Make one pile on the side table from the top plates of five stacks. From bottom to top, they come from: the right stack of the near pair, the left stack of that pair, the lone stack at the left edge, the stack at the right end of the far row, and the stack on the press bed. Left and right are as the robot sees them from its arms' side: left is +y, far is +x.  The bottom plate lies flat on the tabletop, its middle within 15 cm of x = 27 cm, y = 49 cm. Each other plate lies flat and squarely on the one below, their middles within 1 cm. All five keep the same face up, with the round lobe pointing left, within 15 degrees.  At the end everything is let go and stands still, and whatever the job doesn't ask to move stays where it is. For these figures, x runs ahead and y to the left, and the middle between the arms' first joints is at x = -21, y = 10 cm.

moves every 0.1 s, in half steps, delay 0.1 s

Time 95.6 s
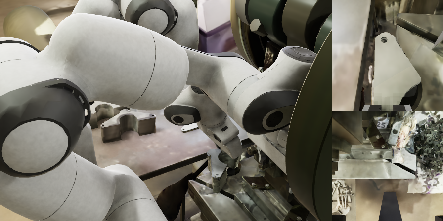C535 R559650404501600501544501410078e455565351 L545716503527595516551500414010e486577473

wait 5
L502496500
L502490500
L502484500500500500528
L502478500500500500528
L500478500500500500517
L500478500
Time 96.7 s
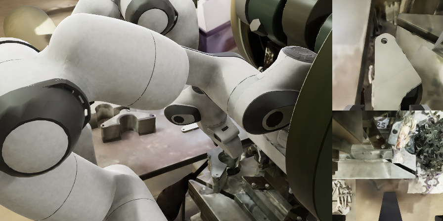C535 R559650404501600501544501410078e455565351 L546716503526595516551501414039e485577473

L498480500
L498482500
L496484499
L496486499
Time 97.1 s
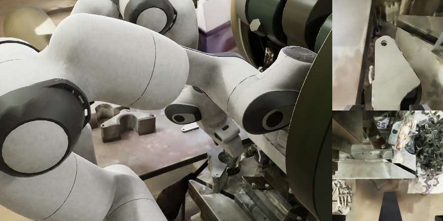C535 R559650404501600501544501410078e455565351 L546715503526595516551501414039e485576473

L496486499
L494490497
L494494497
L492498499
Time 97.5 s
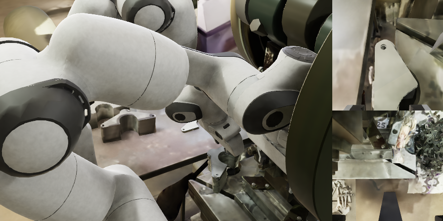C535 R559650404501600501544501410078e455565351 L546713503527595517551501414039e484575473

L494500499
L496502501
hold
hold
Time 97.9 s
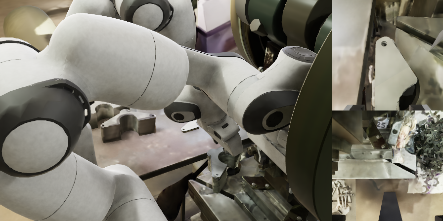C535 R559650404501600501544501410078e455565351 L545713502526595516551500414039e483575473

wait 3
L504506503
L503512505
L503512505
L504516503
L504520501
L504522499
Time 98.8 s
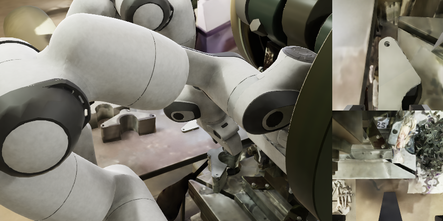C535 R559650404501600501544501410078e455565351 L545713503526595516552501414039e483575473

L506524499
L506524499
L506526499
L506526499
L506526499
L506526499
L506524499
L506522499
L508516499
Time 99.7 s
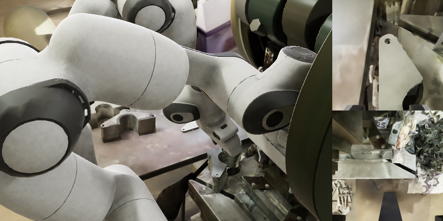C535 R559650404501600501544501410078e455565351 L544715503526595516552500414039e484576473

L510510501
L510502501
L506498501
L502494500
